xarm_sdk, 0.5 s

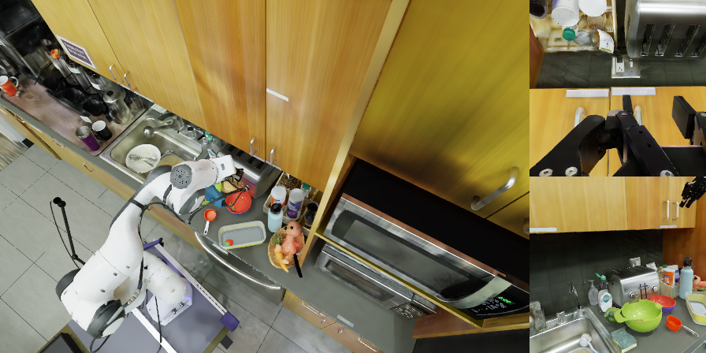R 470 -15 566, 66 6 -75, -9 100 0, 42. Camera 65 -488 1566, 38 32 -87, 63 -77 0
arm.set_servo_cartesian([469.7, -15.1, 565.6, 179.7, 41.2, -175.2])
arm.set_gripper_position(411)

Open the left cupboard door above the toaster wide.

arm.set_servo_cartesian([517.6, -17.6, 619.2, 179.9, 49.8, -172.6])
arm.set_gripper_position(408)
